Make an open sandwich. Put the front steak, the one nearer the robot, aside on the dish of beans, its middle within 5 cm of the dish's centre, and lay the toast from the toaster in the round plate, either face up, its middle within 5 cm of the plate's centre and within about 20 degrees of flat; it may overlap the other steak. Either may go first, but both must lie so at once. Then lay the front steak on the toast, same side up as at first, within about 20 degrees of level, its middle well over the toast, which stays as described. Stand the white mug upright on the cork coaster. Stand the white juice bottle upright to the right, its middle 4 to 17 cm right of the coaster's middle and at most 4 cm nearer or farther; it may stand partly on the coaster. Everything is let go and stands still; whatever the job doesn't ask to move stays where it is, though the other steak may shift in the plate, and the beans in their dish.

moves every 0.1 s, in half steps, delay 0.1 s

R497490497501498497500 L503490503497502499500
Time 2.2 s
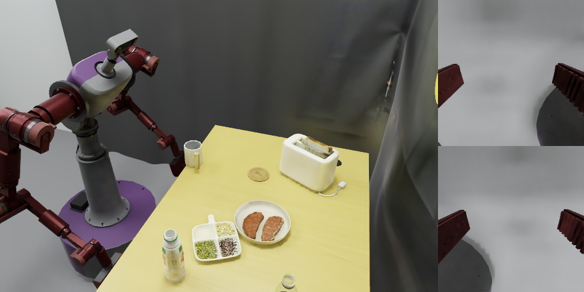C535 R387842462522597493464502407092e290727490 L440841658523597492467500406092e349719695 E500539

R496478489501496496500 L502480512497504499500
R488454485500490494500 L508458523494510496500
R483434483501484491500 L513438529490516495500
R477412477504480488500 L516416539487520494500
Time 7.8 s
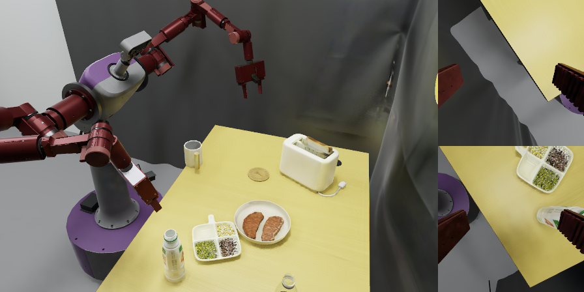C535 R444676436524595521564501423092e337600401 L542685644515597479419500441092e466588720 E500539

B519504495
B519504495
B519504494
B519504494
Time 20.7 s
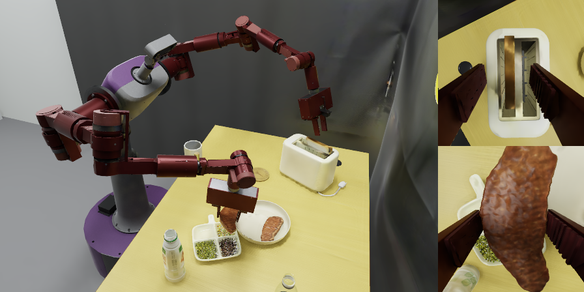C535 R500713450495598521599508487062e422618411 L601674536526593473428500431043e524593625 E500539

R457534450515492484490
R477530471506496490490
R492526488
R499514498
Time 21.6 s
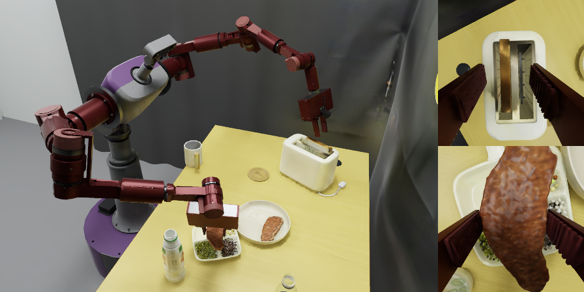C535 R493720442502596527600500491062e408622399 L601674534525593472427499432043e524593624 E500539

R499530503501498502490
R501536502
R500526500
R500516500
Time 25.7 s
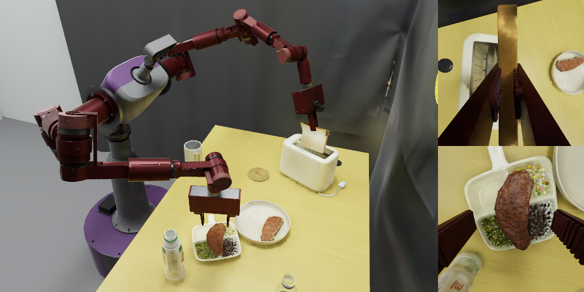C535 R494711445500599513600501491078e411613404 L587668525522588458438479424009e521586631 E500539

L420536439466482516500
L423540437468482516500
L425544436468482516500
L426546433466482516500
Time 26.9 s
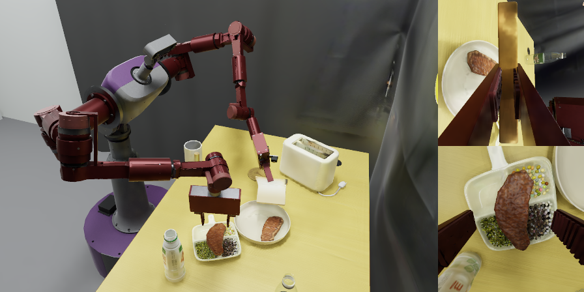C535 R494711445500599513600501491078e412613404 L542700480525544414489413453009e516596605 E500539

L457560447482492509500
L476546469487494506500
L487536486495498504500
L496516495
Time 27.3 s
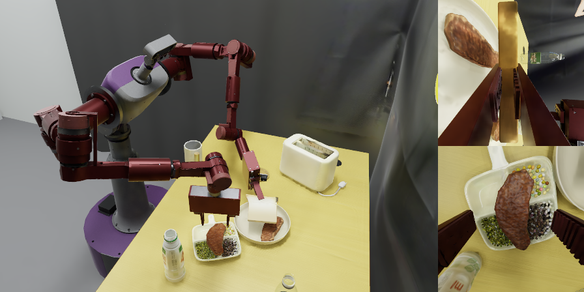C535 R494711445500599513600501491078e411613404 L537710472527537411495408460009e515607593 E500539

L497504499
hold
hold
L501508502
L501516502
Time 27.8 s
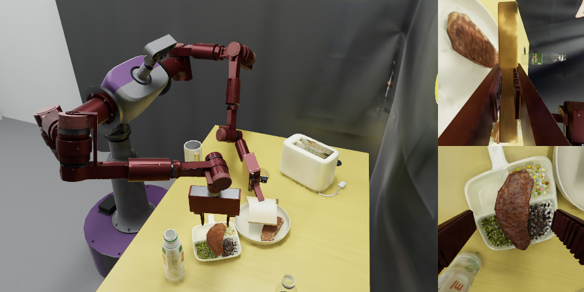C535 R494711445500599513600501491078e411613404 L536711472527537411495408460009e516610592 E500539

L500528500
L500536500
L498528501
L498516501
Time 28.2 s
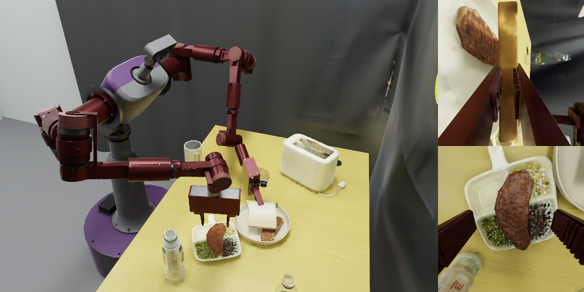C535 R494711445500599513600501491078e411613404 L536717472527537411496408460009e517614592 E500539

L500508500500498500537
L500502500499498498537e511512508
L500500500499500498516e512510512
hold
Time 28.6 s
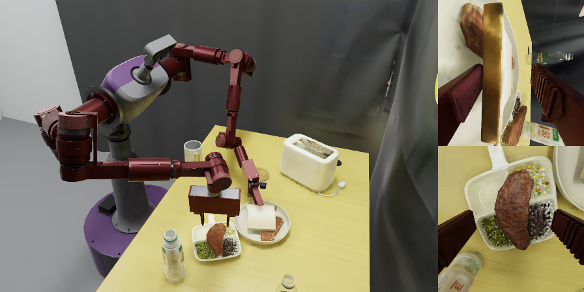C535 R494711445500599513600501491078e411613404 L536718472528536411494408461046e518616592 E500539

hold
hold
R498506496 L496496511
R497514495 L494494520
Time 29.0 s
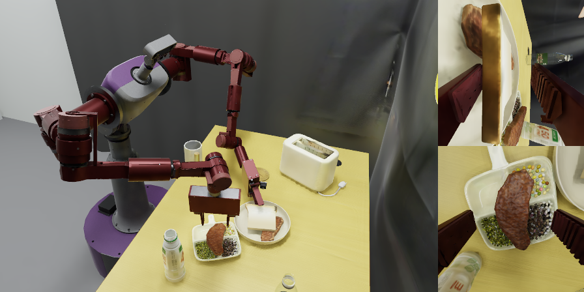C535 R494711444500599513600501491078e412613404 L536718473527536411495408461046e518615593 E500539

R497536495 L492484530
R498554496499498498500 L490474540
R499558498 L503448539
R500558500 L517428536502502499500
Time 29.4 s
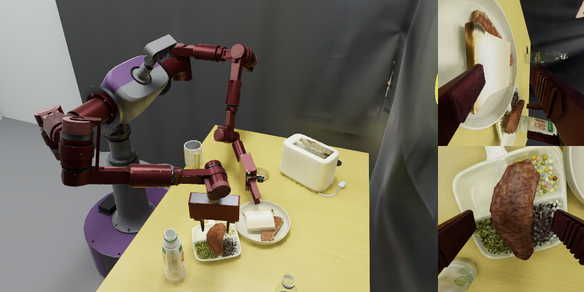C535 R493721444501599512600500492078e412617403 L534713480527537411495408460046e519608599 E500539

R498542501 L537414544504504498500
R498524501 L550404554505504497500
R500510500 L562402559505504496500
L566404564505504496500
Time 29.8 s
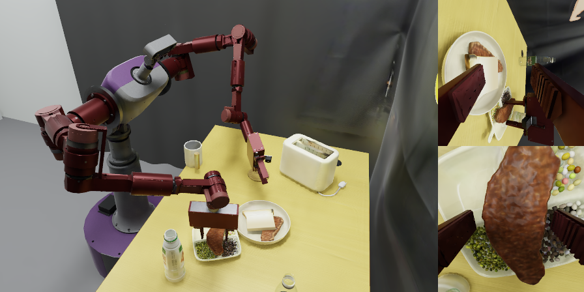C535 R493727443501599513600500492078e413620403 L542696490525539412493410458046e520595613 E500539

L570408566506504495500
L571410566506504495500
L572414567506504495500
L570416568507506497500
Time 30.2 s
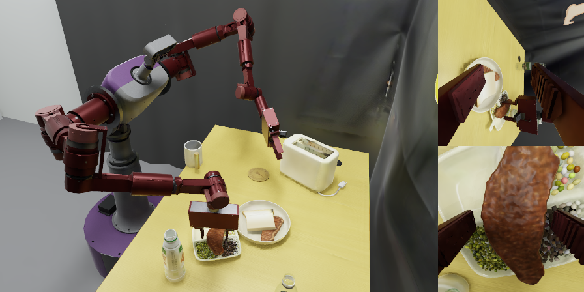C535 R493727443501599512600500492078e413620403 L558675505523544413488413453046e522586640 E500539

L560428560505504497500
L552442553503502496500
L534462535
L521476521502500499500
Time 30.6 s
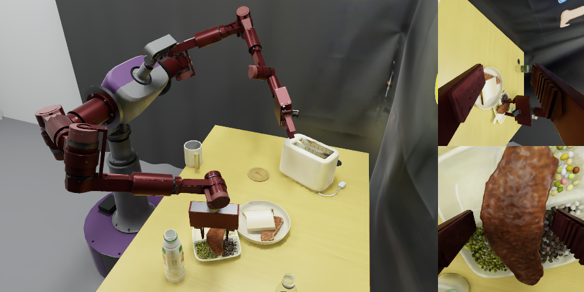C535 R493727444501599512600500492078e414620403 L569661516522545413485414451046e525589659 E500539

L509488509
L503496501
hold
hold
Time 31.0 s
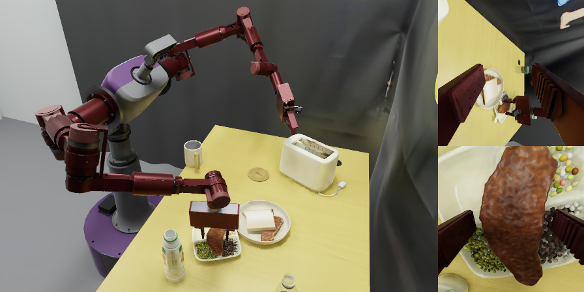C535 R493727444501599512600500492078e414620403 L569661517521547414486415450046e525591662 E500539

R500502500500500500474
R500502500500500500474
R502500499500500500490
R500500500500500500490
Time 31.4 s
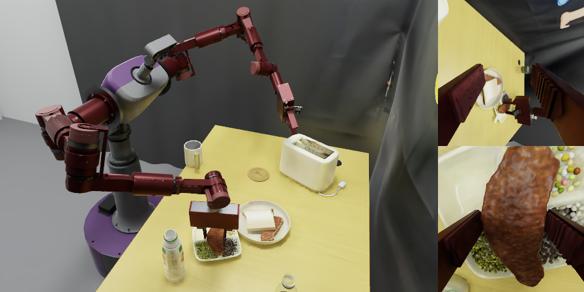C535 R493727444501599513600500492062e414620403 L569661517521547414485415450046e525591662 E500539

R500500500500500500490
hold
R500490500
R500478500
R509456505500502500490
R520436508
R551436524497506495490
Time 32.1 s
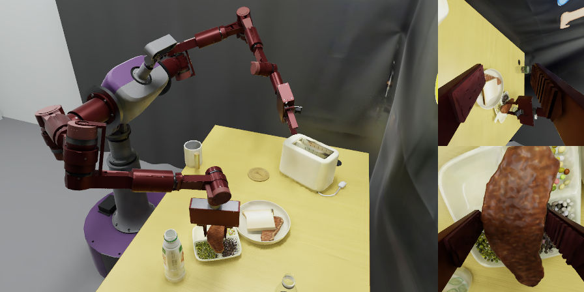C535 R495720444501599512600500491062e416617405 L569661517521547414485415450046e525591662 E500539

R581444539496510491490
R595460550496510491490
R599476559496510491490
R599492563497510490490
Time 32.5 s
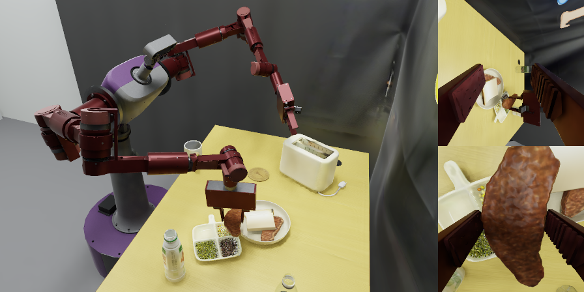C535 R514710453508599508598493482062e425615415 L569661517521547414485415450046e525591662 E500539

R596502565497510493490
R573516556497508495490
R556528547497506495490
R530528526
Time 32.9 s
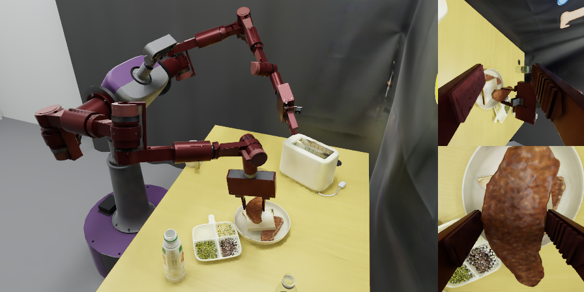C535 R532713465514599505596487476062e437618427 L569661517521547414485415450046e525591662 E500539

R510524513
R503514505
hold
hold
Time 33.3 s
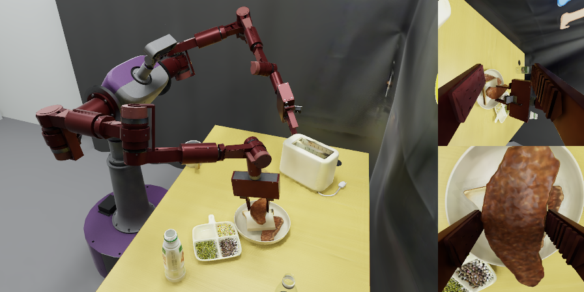C535 R533716467514599505596488476062e441621430 L569661518522547414486415450046e525591663 E500539

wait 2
R500506500
R501516502499498498490
R501526502
R498536501
R500528500
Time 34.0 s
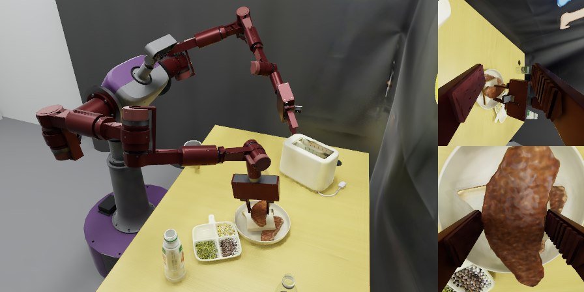C535 R534720467515599505596486477062e441622430 L569661518522547414486415450046e525591663 E500539

R500516500
R498508501502500499514
R500502500502500499514
R501500502500500500505
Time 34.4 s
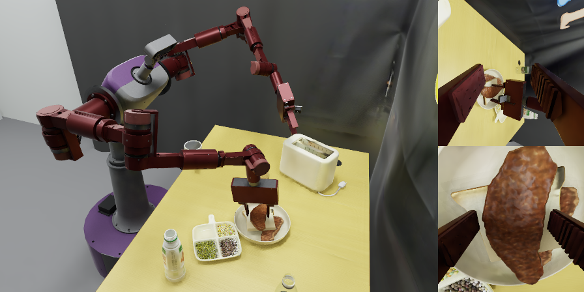C535 R534724468515599506596486478075e441625430 L569661518522547414486415450046e525591663 E500539

hold
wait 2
R500486500
R500472500
R492458517501498502500
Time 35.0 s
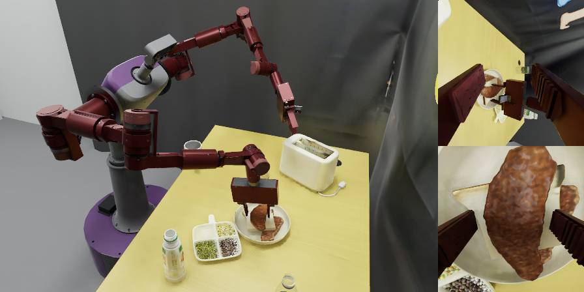C535 R534722467515599505596486478075e441623430 L569661518522547414486415450046e525591663 E500539

R482448533503496501500
R464450565505490502462
R449458595509484505462
R443466604509482505485
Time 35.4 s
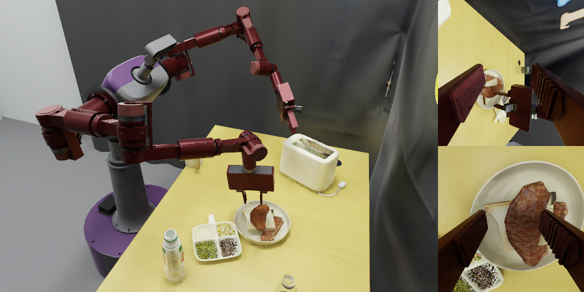C535 R526712480512599510598489484041e439618430 L569661518522547414486415450046e525591663 E500539

R438470609509482505500
R438474611511482504500
R436476612511482504500
R435478610510482506500
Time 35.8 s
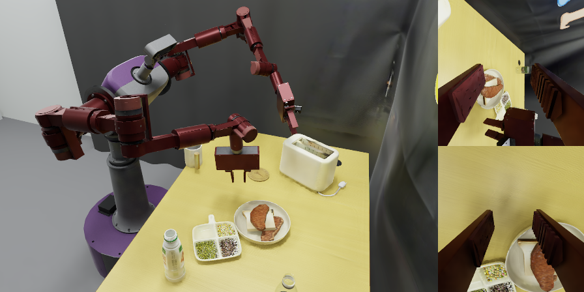C535 R513706504507598519600493496039e440615432 L569661518522547414486415450046e525591663 E500539

R435480610510482506500
R433482611511482504500
R433484611511482504500
R432486609509482505500
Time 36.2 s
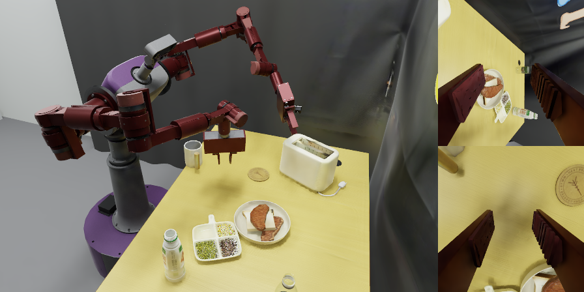C535 R498702528500596527600497509038e443614438 L569661518522547414486415450046e525591663 E500539

R430486610509482505500
R429486611512480506500
R430488608512480506500
R438492593509484505500
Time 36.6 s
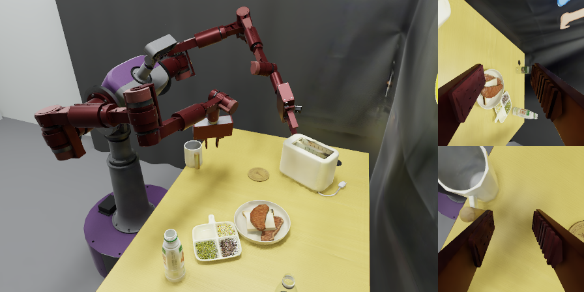C535 R486699549494594533598499521038e447615445 L569661518522547414486415450046e525591663 E500539

R447496580506488504500
R463500553504492503500
R479504530503494501500
R491502513
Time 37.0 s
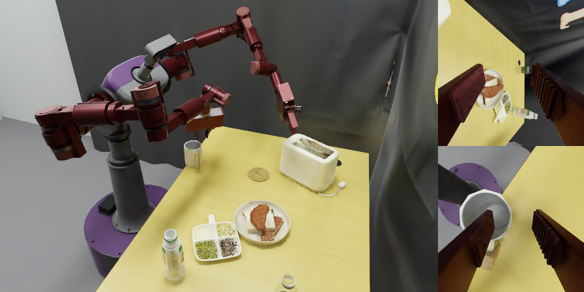C535 R475698565488592537595500530038e450617453 L569661518522547414486415450046e525591663 E500539

R497500504
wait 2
R495512504
R490524507
R491552504
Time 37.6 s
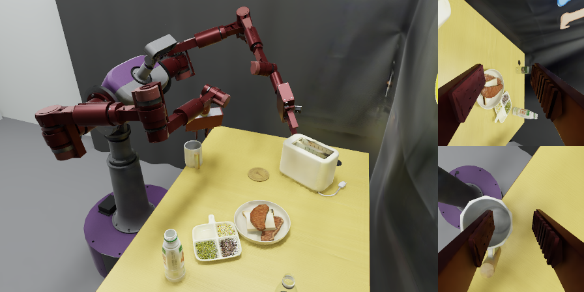C535 R474700566488592538595500530038e451619454 L569661518522547414486415450046e525591663 E500539

R496576502500498500500
R497560499
R498538501
R500518500
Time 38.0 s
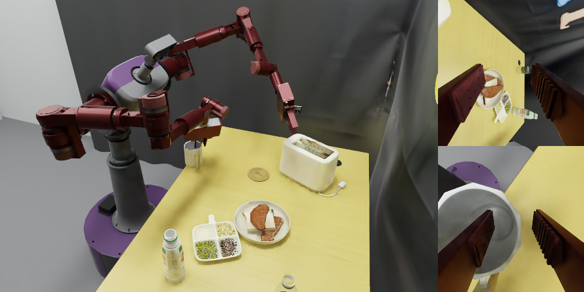C535 R473713566487592537595501531038e452625454 L569661518522547414486415450046e525591663 E500539

R500504500e502514499
Re501510497
hold
hold
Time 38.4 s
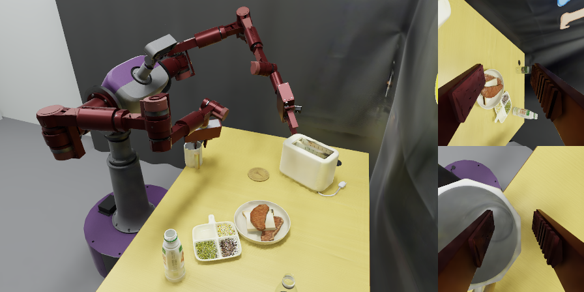C535 R473714566487592537595501531038e452626454 L569661518522547414486415450046e525591663 E500539

hold
R500502500500500500461
R500502500500500500461
R498500501500500500485
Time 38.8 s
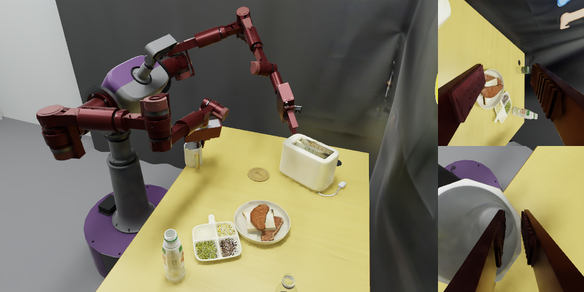C535 R473714567487592537595501531008e452627454 L569661518522547414486415450046e525591663 E500539

R500500500500500500492
R502500499500500500492
R500500500500500500492
R498486501
R500474500
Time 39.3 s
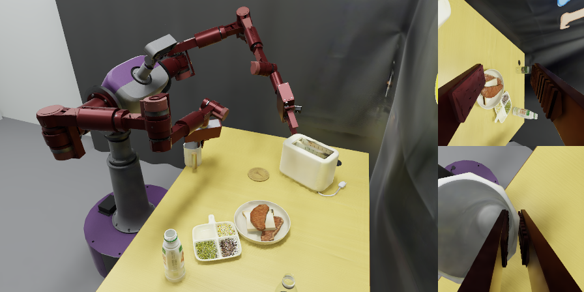C535 R473713566487592537595500531008e452625454 L569661518522547414486415450046e525591663 E500539

R521456492500508500492
R539438488500518500492
R568448479499532498492
R587462470499544498492
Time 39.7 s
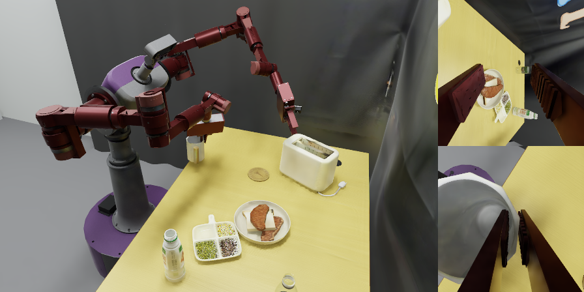C535 R481703564492592538598501518008e451621453 L569661518522547414486415450046e525591663 E500539

R597472466500546500492e493488486
R597480463500546500492e496496491
R597488461500548500492
R597490461500546500492
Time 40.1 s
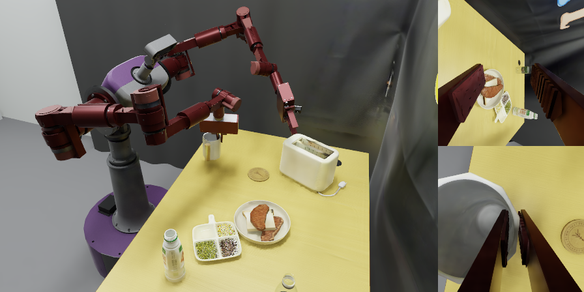C535 R500699557505592538599501485008e449618451 L569661518522547414486415450046e525591663 E500539

R596494459499546498492
R595496457499548498492
R593500458500546500492
R593502458500546500492
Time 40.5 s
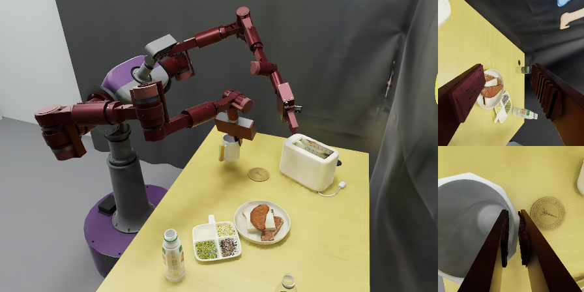C535 R523697547520592533584501446008e450616453 L569661518522547414486415450046e525591663 E500539

R592506456499548498492
R591510455499546498492
R576518460500538500492e514528524
R563522466500532500492e513534523
